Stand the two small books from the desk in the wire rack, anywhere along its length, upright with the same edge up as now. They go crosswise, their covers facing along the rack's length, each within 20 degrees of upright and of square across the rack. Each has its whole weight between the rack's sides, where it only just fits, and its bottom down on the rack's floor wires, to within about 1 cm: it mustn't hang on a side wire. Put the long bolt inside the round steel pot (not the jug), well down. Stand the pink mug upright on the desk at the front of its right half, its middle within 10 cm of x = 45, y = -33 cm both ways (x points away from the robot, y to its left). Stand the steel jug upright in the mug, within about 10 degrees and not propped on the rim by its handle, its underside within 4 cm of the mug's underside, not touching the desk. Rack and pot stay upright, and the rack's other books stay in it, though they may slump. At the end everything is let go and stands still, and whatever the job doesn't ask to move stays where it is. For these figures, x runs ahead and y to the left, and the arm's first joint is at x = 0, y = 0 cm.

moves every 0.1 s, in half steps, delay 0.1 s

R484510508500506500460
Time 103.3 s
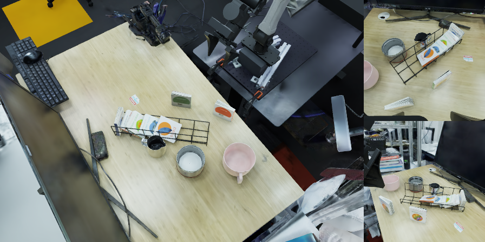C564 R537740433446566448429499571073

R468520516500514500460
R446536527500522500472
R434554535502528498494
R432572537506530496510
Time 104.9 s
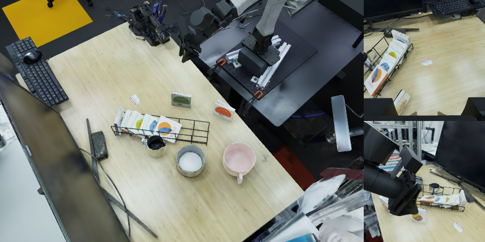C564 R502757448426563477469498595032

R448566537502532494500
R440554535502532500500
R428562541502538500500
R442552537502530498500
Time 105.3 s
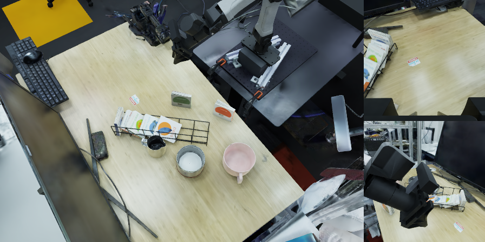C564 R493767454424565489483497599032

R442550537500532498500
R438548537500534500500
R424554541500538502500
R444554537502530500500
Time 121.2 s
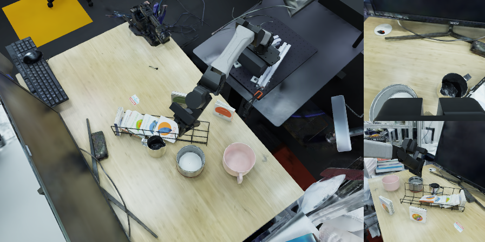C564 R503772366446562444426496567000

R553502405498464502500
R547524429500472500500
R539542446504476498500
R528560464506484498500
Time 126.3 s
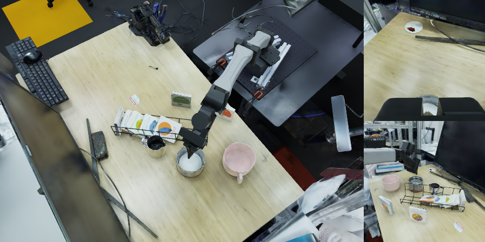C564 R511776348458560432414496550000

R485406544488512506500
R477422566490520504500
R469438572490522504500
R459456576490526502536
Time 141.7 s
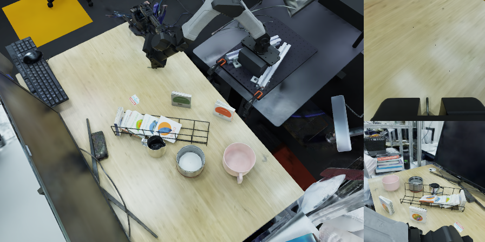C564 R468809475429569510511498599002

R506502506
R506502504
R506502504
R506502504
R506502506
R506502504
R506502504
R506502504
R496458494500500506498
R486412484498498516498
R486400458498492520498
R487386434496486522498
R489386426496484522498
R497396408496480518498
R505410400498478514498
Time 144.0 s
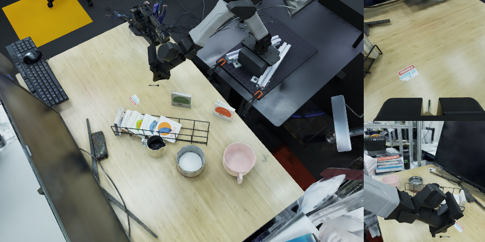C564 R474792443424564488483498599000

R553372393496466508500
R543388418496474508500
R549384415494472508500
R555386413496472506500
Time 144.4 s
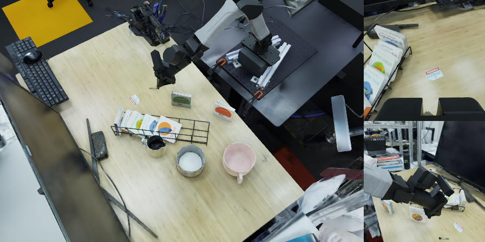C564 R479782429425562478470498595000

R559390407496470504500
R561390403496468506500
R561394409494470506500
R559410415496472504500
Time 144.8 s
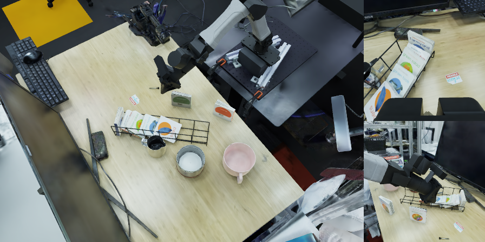C564 R484776417428562469459498591000

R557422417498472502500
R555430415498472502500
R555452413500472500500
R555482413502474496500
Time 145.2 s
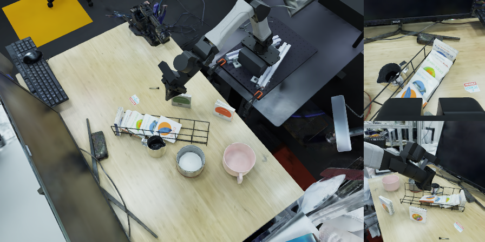C564 R490766403431559458446498584000

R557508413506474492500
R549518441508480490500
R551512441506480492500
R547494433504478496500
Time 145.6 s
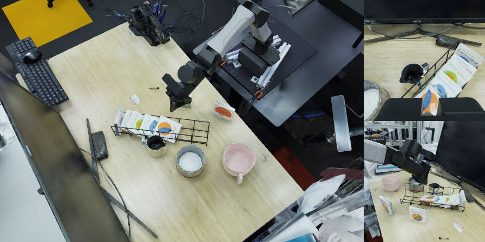C564 R495770392438563453438497579000

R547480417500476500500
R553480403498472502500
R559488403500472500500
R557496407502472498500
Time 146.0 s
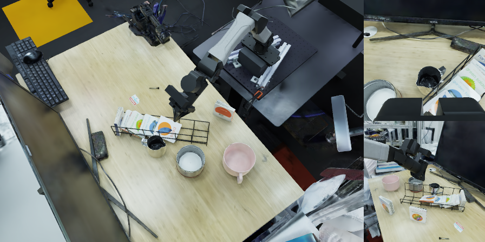C564 R498770381441561447431497573000

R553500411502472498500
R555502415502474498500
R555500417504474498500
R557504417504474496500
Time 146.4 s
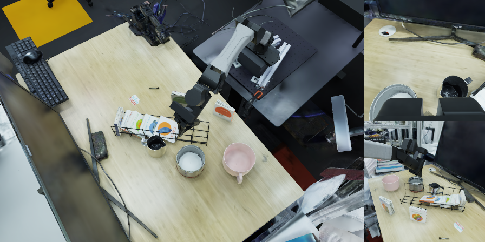C564 R503772367447560440423496564000

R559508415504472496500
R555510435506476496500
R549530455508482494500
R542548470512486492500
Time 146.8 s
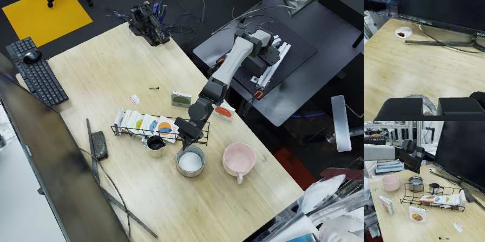C564 R507775353454560434416496555000

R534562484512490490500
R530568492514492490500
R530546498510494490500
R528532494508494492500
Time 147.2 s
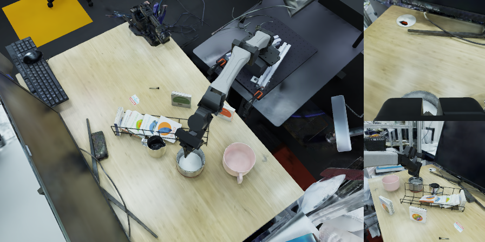C564 R508786352457565437415496553000

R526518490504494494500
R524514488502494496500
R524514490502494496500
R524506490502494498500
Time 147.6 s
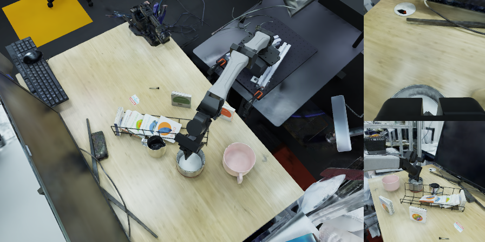C564 R509792352459568439415496553000

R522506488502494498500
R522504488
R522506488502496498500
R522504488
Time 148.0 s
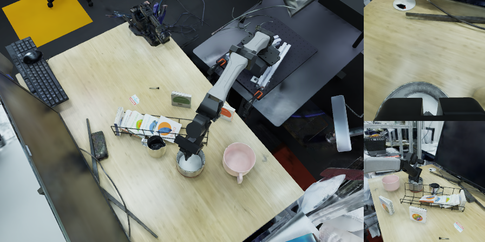C564 R509795353460569440415496552000

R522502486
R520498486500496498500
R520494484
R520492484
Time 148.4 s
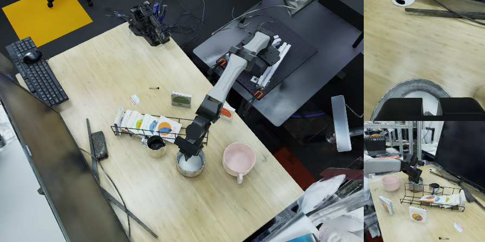C564 R509798352460570441415496552000

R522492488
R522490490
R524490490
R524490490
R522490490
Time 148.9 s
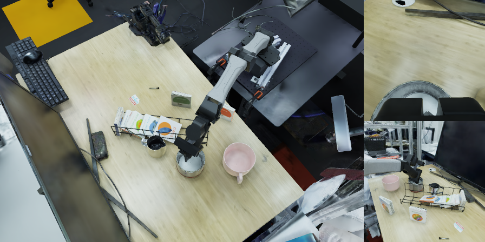C564 R509798352460570440415496552000

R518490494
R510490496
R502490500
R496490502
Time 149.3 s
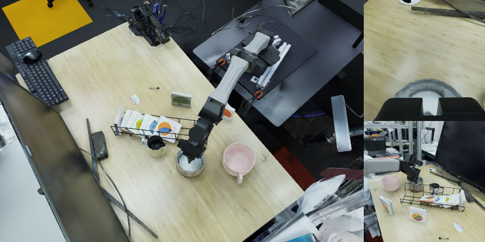C564 R512798351462571440414496550000

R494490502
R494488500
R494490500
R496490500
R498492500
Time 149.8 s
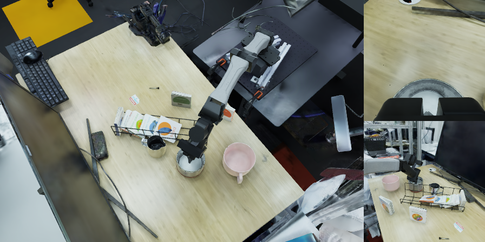C564 R512798351462571440413496550000

R498494500
R498494498
R498494498
R500494498
R500494498
R500494498
R498494500
R498494500
R500494498
R498446494492500504500
R494398490484500510500
R492354488478500514500
R490320486472500516500
R492358488478500514500
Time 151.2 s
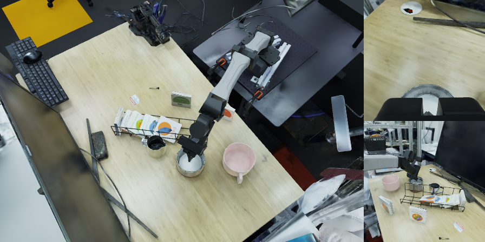C564 R511784349459565435414496550000

R492380504482504510500
R492400516486506508500
R483424544494514502500
R473436568500522498500
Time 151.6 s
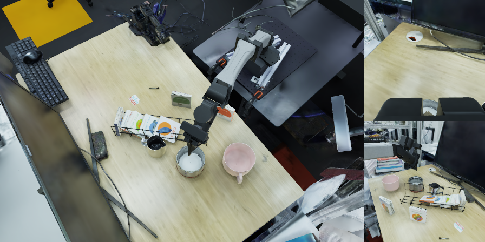C564 R511767349456557430414497551000

R467454574502524496500
R463482590508528492524
R463510602516532488524
R467528608520534484520
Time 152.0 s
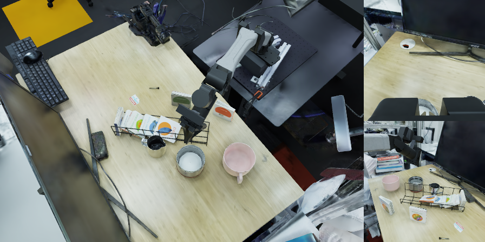C564 R507758357452556433418499558015

R467532610520536482500
R469530614520536482500
R469524614518536482500
R469520614518536482500
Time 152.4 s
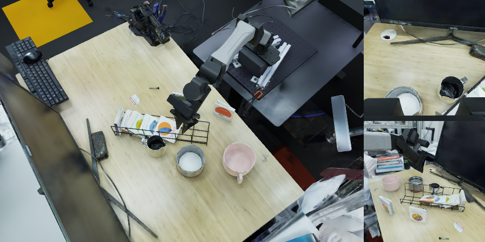C564 R501762372448566446429502570025

R471518612516534482500
R473522612518534482500
R477526614518534480500
R477528614518534480500
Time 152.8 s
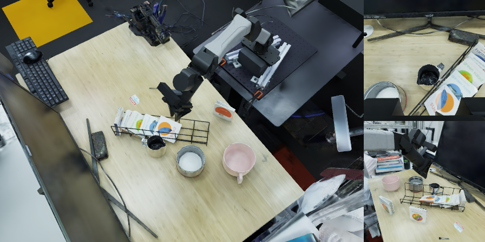C564 R496763384446572456439504579025

R479530614518534480500
R481532614518534480500
R481534612518532480500
R483536610518532480500
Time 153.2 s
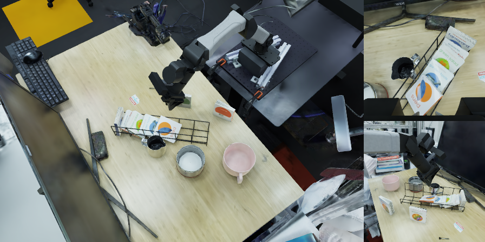C564 R490767398448579467452505588025

R491528582514524484500
R493538578514522484500
R491550578514522482500
R487562586516526480500
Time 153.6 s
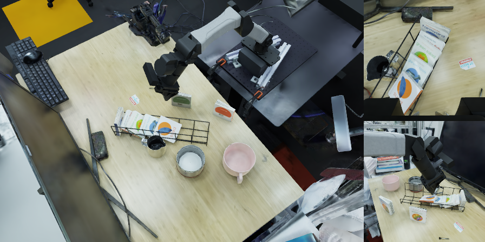C564 R486769410450583476463505593025

R493560570516520482500
R493580570516520478500
R495598568518520476500
R495620572520520470500
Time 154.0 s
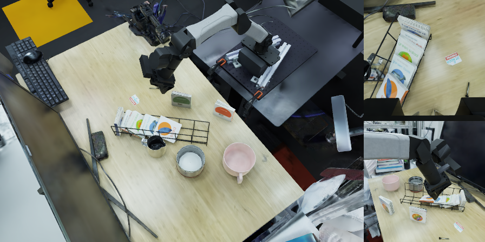C564 R483771418452586482472505596025

R501614562518516472500
R499610570516518472500
R493596574514520476500
R491594578512522476500
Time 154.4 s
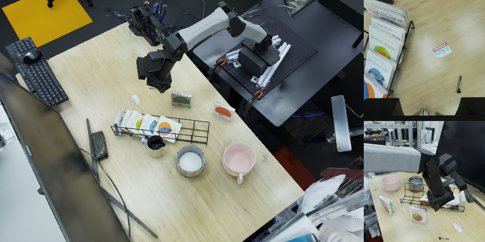C564 R481781426459591489480503598025

R491602578510522476500
R495600570510520476500
R499588556508516478500
R504576542506512480500
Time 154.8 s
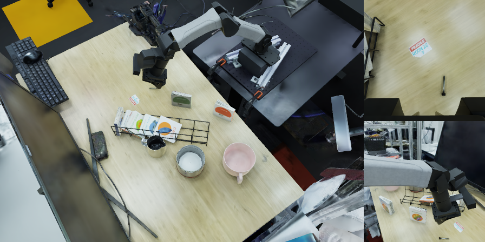C564 R477790437465594496491501600025

R504566532506510484500
R504550522504508488500
R502546520504506488500
R502546520504506488500
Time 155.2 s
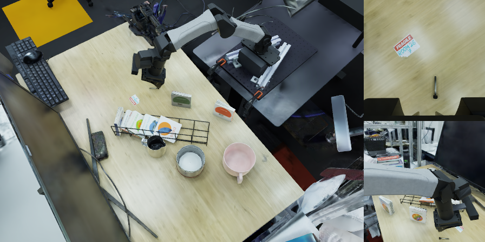C564 R476795441469595498496500600025

R504550522504506488500
R508554526504506486500
R510556526504506486500
R510558524504506486500
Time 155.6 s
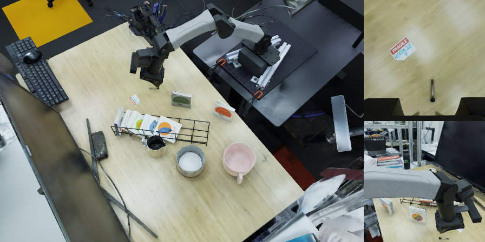C564 R475796443469595499498500600025

R510556520504506486500
R512550516504504486500
R512546512504502488500
R512540510504502490500
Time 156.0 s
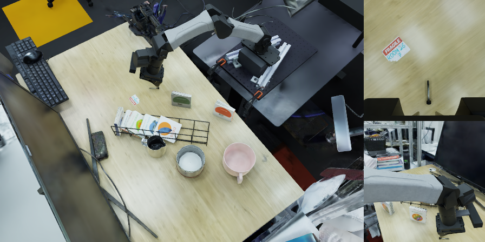C564 R475798445471596500500500600025

R510538508502502490500
R510538508502502490500
R510536508502502490500
R508524508502502492500
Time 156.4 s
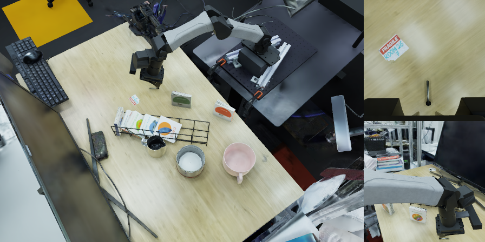C564 R476802445474597501501499600025

R504508504
R498494500
R494490496
R496494498
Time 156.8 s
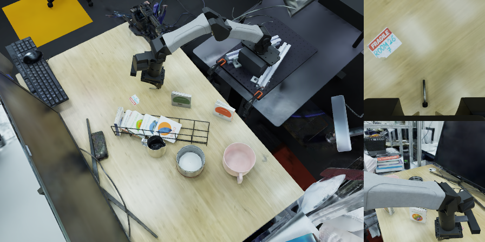C564 R476804446476597502501499600025

R498496498
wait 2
R496506498
R494514496
R494518496
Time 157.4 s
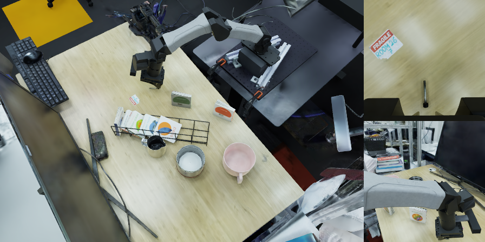C564 R476803446476597501501499600025

R496524496
R498530496
R496530496
R496530496
